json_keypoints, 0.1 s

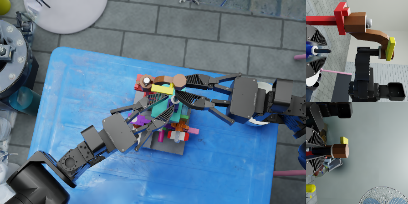R 367 -55 292, 18 98 -1, 98 -18 -1, 14. L 353 -27 209, 56 -83 1, -83 -56 0, 21. Camera 172 0 1089, 21 0 -98, 1 -100 0
{"right": {"points": [345.0, -172.5, 293.0, 350.4, -51.5, 291.7, 383.6, -57.7, 291.5]}, "left": {"points": [286.1, 72.6, 208.2, 336.2, -38.4, 208.9, 370.2, -15.4, 208.7]}}

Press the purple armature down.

{"right": {"points": [345.0, -172.6, 293.0, 357.3, -52.8, 291.8, 376.9, -56.5, 291.7]}, "left": {"points": [260.3, 113.3, 213.6, 311.1, 3.2, 205.8, 342.9, 24.7, 203.7]}}
